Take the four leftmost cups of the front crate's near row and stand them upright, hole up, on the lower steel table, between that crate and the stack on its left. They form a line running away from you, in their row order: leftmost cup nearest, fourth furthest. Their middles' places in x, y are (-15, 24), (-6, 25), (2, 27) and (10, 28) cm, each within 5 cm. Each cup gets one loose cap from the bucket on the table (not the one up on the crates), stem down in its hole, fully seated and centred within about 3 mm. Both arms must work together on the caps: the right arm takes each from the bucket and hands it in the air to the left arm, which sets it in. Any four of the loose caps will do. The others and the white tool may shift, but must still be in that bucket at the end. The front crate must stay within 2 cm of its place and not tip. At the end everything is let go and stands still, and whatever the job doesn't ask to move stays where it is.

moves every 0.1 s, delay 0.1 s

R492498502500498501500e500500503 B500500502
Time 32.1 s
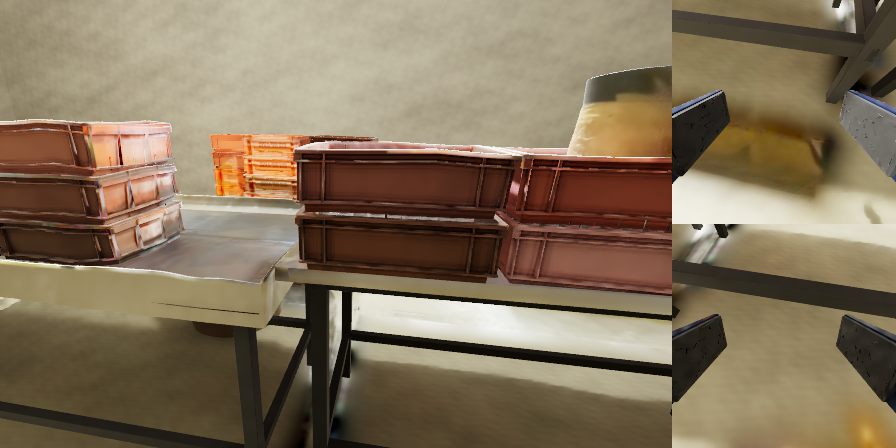C517 R596694372498568573600499504087e604643244 L402695367497568573600499504087e403643238 E500517

R471489506499493502500e501499511 L502501498
R444480507497487503500e503498521 L502501498
R424472504495482503500e504496530
R413466495493478502500e504493537
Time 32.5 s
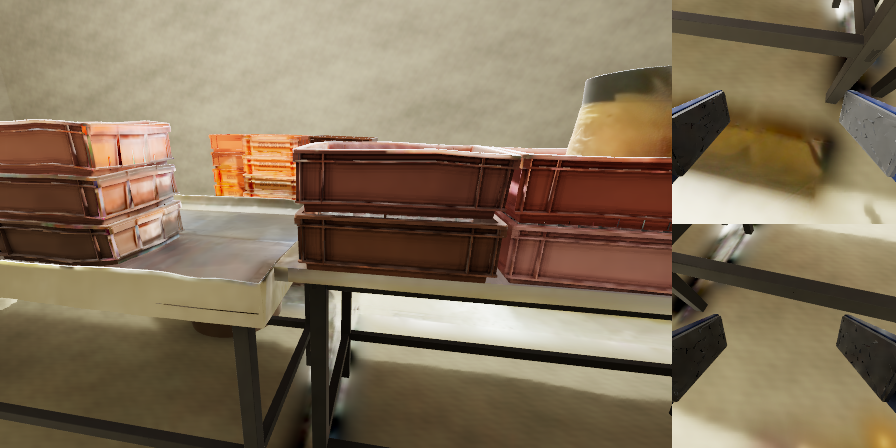C517 R579689372485571569598503517087e604642250 L402695367497568573600500504087e403643238 E500517

R411463483492474500500e505490542
R420464470492472496500e507487543
R435468459492472492500e508484542
R454474452493473489500e507482539
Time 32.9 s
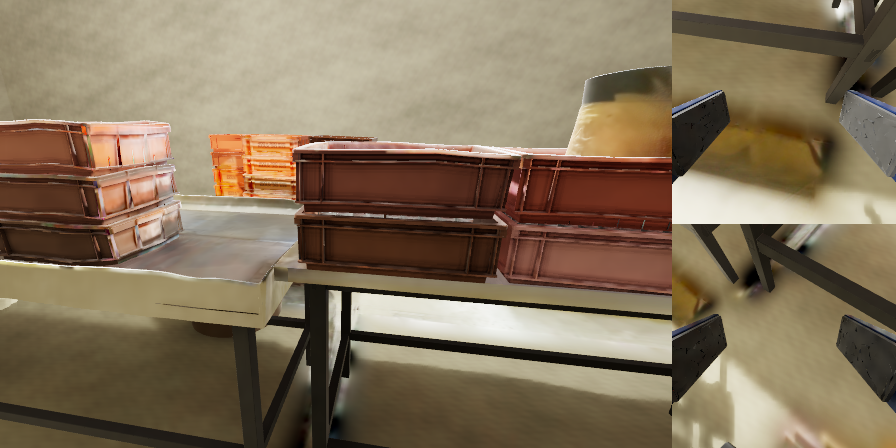C517 R543676361465580549585506553087e606637266 L402695367497568573600500504087e403643238 E500517

R473480453494476487500e507482535
R488486459495481487500e506483530
R498490470497486489500e504486522
R501494483499492493500e502492512
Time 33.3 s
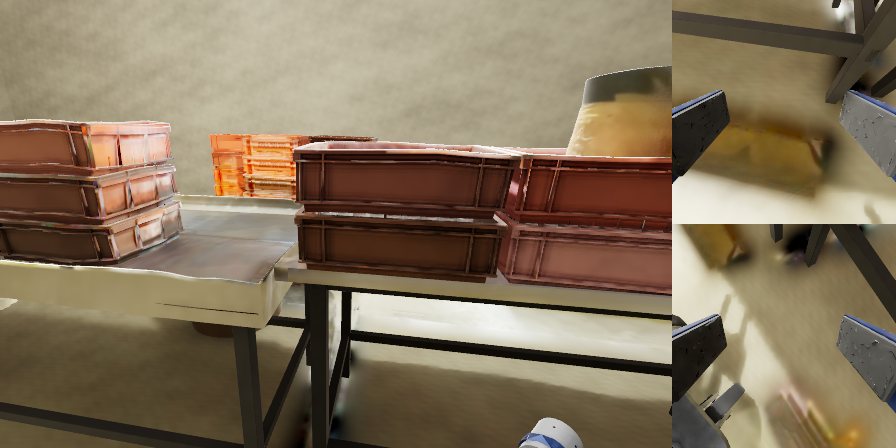C517 R534668342468590529565498576087e609631280 L402695367497568573600500504087e403643238 E500517

R501497494500497497500e501496505
hold
hold
hold
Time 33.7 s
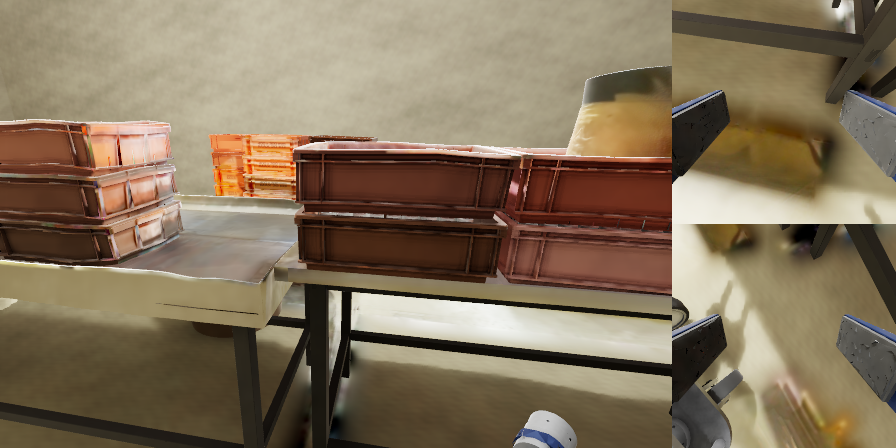C517 R534668339470592527561496579087e609629283 L402695367497568573600499504087e403643238 E500517

hold
R499498501500498500500e501499502
R498494501500496500500e502495507
R497488502501493500500e505490513
R496482503502490499500e507484519
R496477504502487498500e508478525
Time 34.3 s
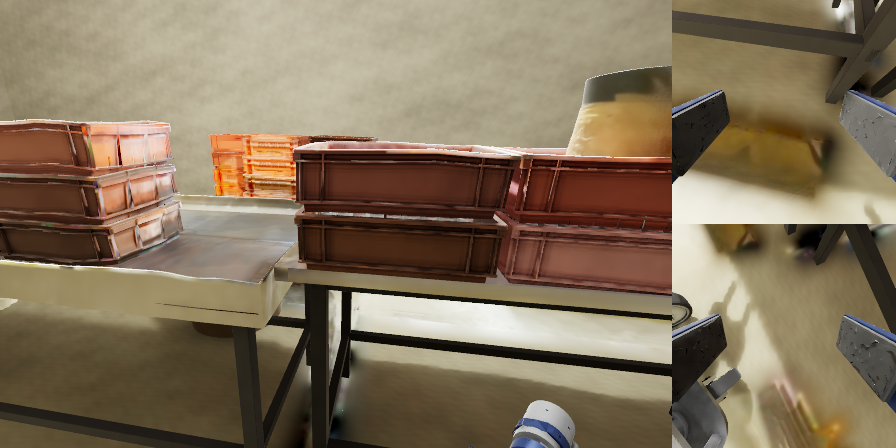C517 R533664340468591526554495584087e611625287 L402695367497568573600499504087e403643238 E500517

R498473503501484497500e509472529
R501468502502483496500e511466531
R504464501502482495500e513460531
R508461500501481494500e514454531
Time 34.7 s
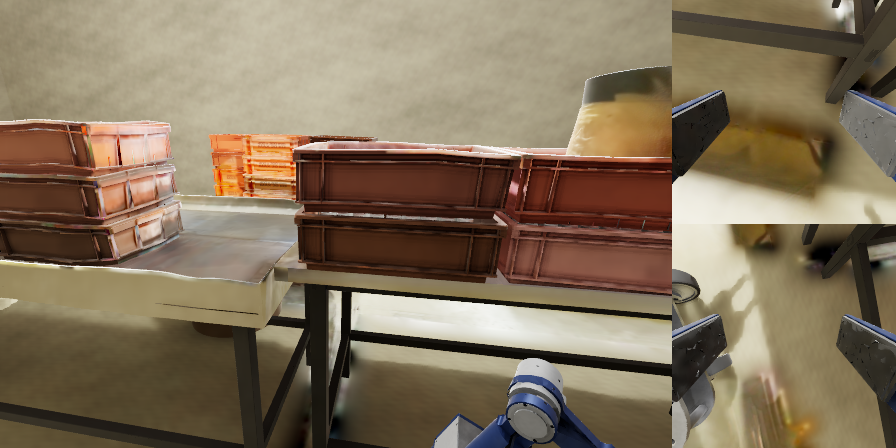C517 R532652340467592520532491594087e615613299 L402695367497568573600499504087e403643238 E500517

R512458499501481494500e515449527
R517454497501481494500e517444523
R521451495501481493500e517440519
R524447492500482493500e517436514
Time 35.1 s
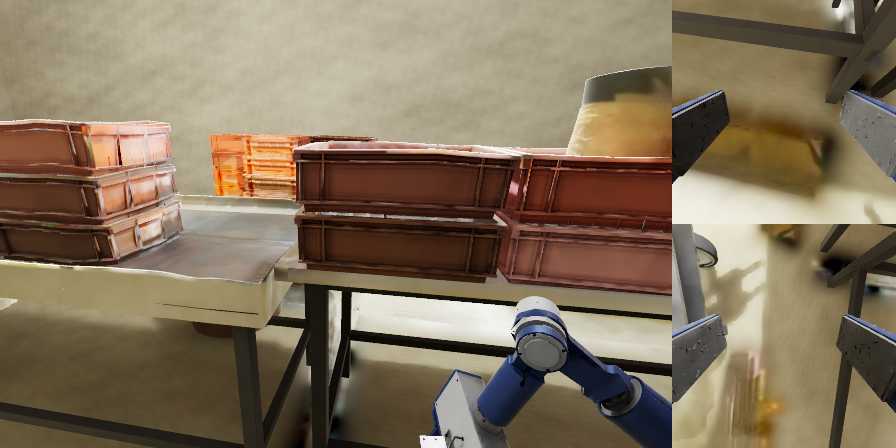C517 R538633339471595512503489599087e621590310 L402695367497568573600499504087e403643238 E500517

R525445489499483494500e517436507
R527443487499484495500e517435500
R527440483499486495500e517435493
R526439480499487496500e516437487
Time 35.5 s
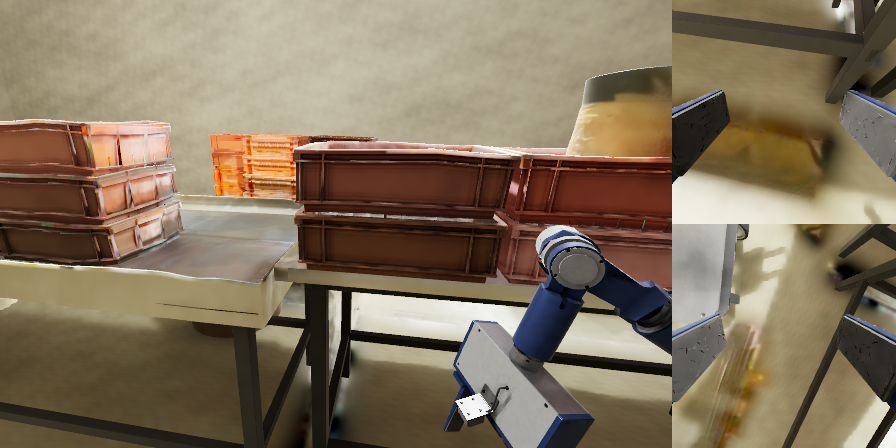C517 R550610334478598503476491597087e628563312 L402695367497568573600499504087e403643238 E500517

R525439477499488498500e517441481
R522442474500489500500e516447477
R519444471499490501500e514452474
R517447471499491501500e512457472
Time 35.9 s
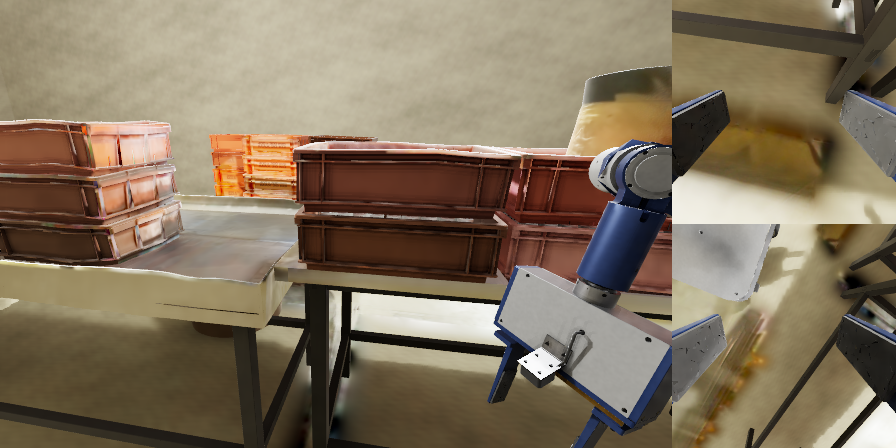C517 R560584324480598498459493591087e635539305 L402695367497568573600499504087e403643238 E500517

R515450470500491502500e511463471
R512455470501492503500e511469471
R509463473501493504500e510476473
R508468475500493504500e508480476
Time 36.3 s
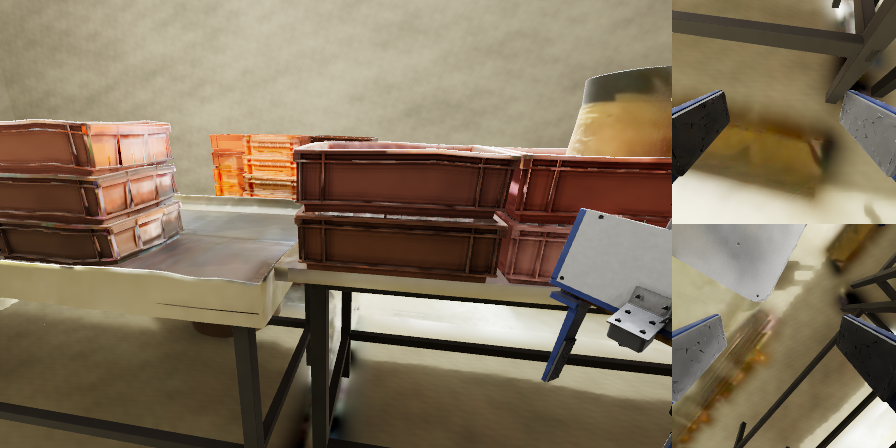C517 R566564311477597495448492585087e640524293 L402695367497568573600499504087e403643238 E500517

R506474480500495503500e506485480
R504482486501497502500e503490486
R502490491e502494492
R501497496e501498497
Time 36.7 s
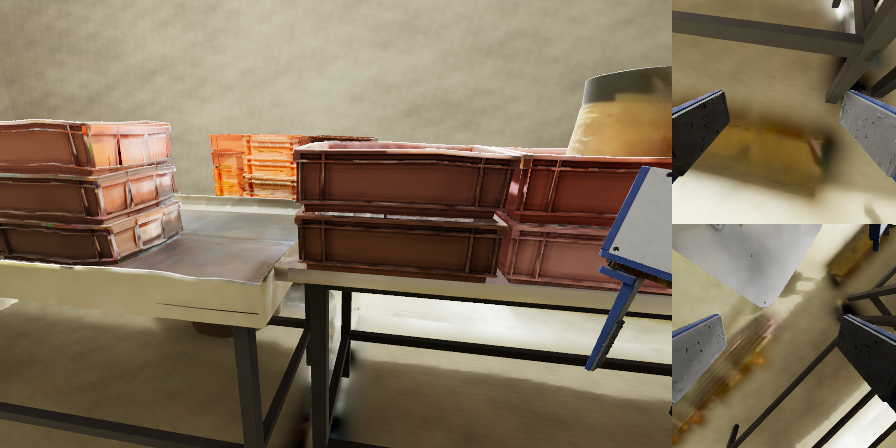C517 R568555304474596494443490582087e642518286 L402695367497568573600499504087e403643238 E500517

R500499499
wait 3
L498498501e497500502
L493493502498501500500e488499506
L487485503496502500500e477496512
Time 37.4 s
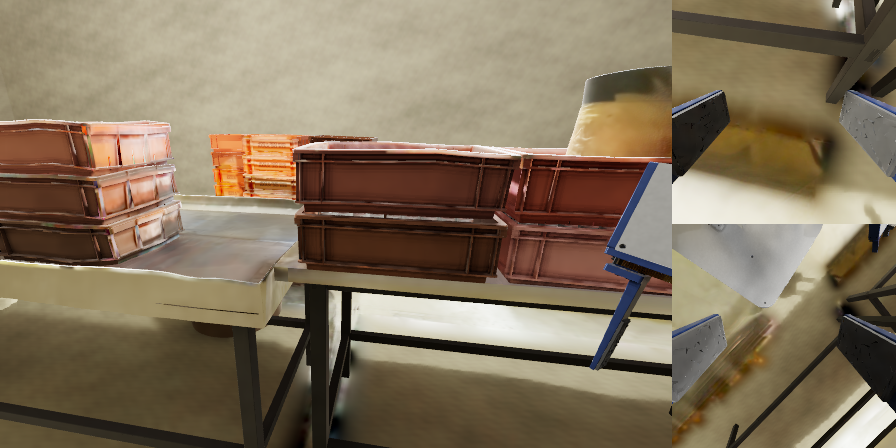C517 R568554303473596494443489581087e643518285 L402695367497569572600499504087e401643239 E500517

L484477504495503500500e467493516
L483471502494504501500e457489520
L484466496492507502500e451483523
L486464489489509503500e449477524
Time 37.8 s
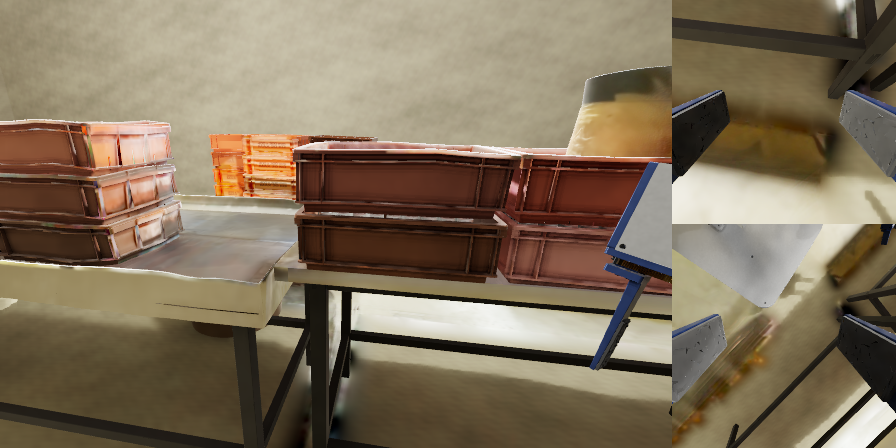C517 R568554303473596494443489581087e643518285 L395685367501575566600500499087e386639246 E500517

L486462481488511505500e447470526
L487461471486513507500e448465524
L485464461484514508500e452461522
L482464455484514510500e455457518
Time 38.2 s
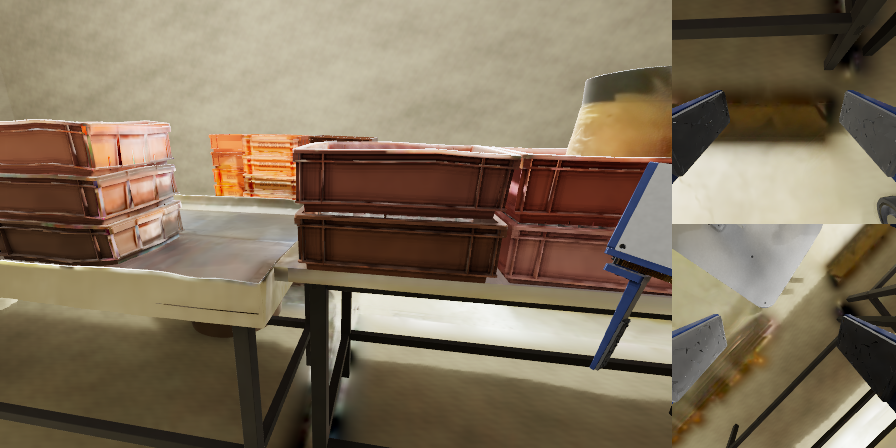C517 R568554303473596494443489581087e643518285 L390669357505587549598505482087e364626255 E500517

L479467452484514512500e461457515
L476471453485512513500e468460511
L477475458488510511500e475465507
L482481468491507508500e483474503
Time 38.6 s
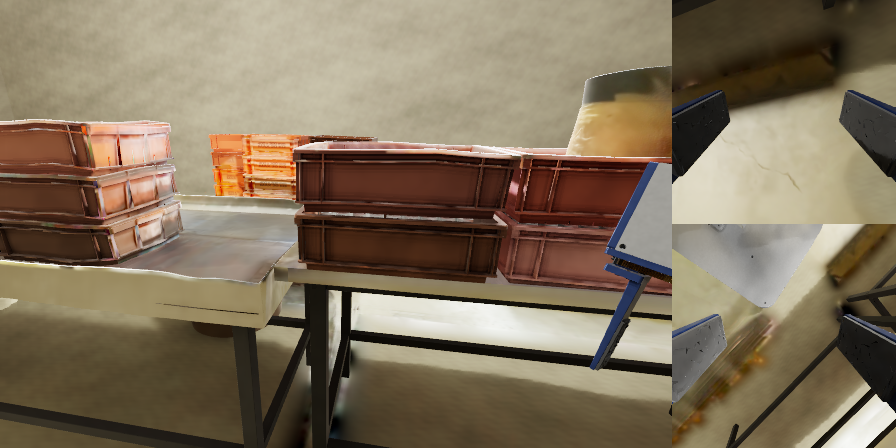C517 R568554303473596494443489581087e643518285 L382656337497596527591513461087e349610261 E500517

L488488480494504506500e490484503
L496496494498502502500e497494502
hold
hold
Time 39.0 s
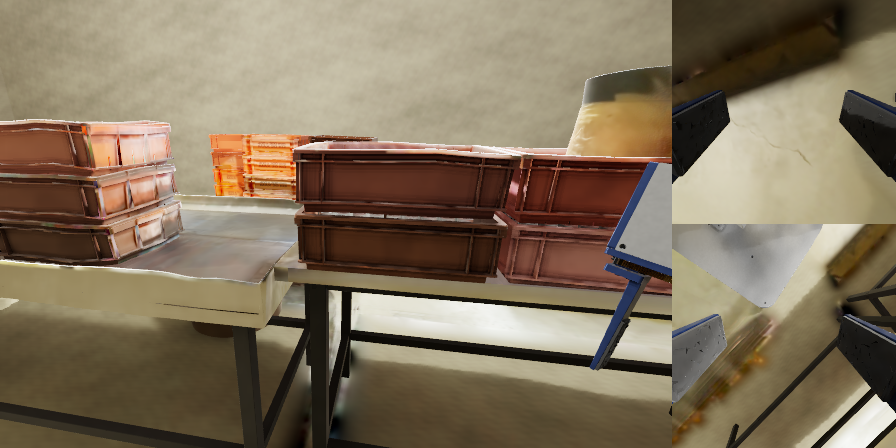C517 R568554303473596494443489581087e643518285 L378652329492598520588516455087e345603262 E500517

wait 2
L500495503501499500500e501500503
L502482512504496498500e503499508
L505463523508492496500e505497516
L508446530512490494500e508494523
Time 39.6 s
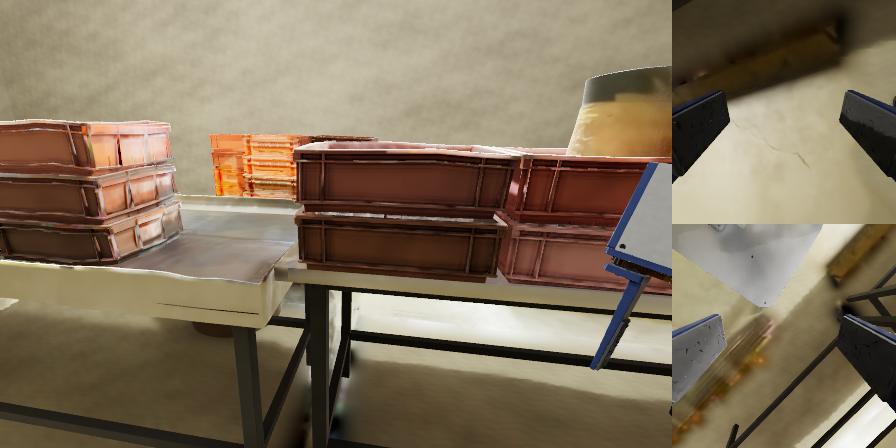C517 R568554303473596494443489581087e643518285 L378646333493597524590516459087e346602265 E500517

L510431534516489492500e510492529
L510420533517487490500e512487533
L511412528518487488500e514482537
L512406521519489487500e515477538
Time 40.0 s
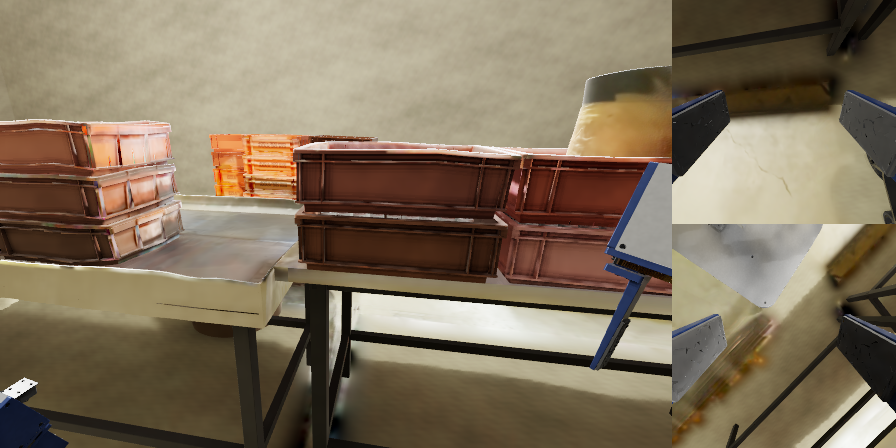C517 R568554303473596494443489581087e643518285 L382616346499590545597511480087e350598277 E500517

L511406512519490487500e516472537
L510411505519491487500e516469533
L510418498517493487500e515468529
L508429493515495489500e514467524
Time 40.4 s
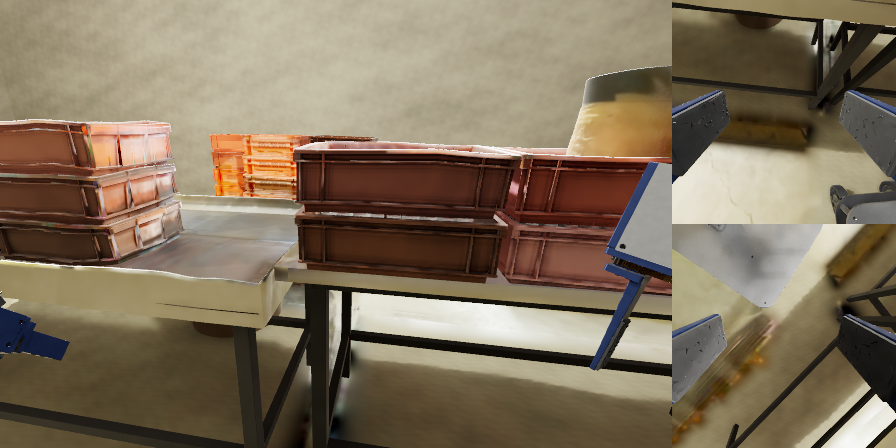C517 R568554303473596494443489581087e643518285 L387578350506573568600495496087e356586291 E500517

L506442491513497491500e512471518
L505458491509498493500e509478513
L503475494505499496500e505486507
L501490498e502495503
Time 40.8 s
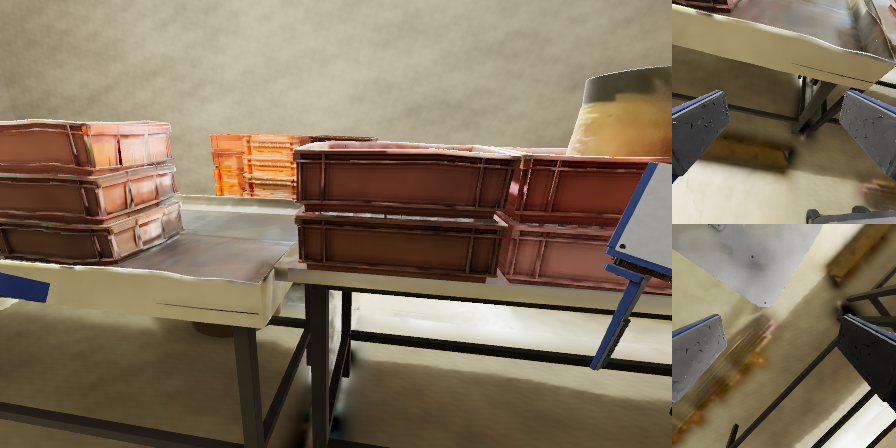C517 R568554303473596494443489581087e643518285 L389557347511561579599483499087e360576299 E500517

hold
hold
hold
hold
R502495502500499500460 L501495501498500500460
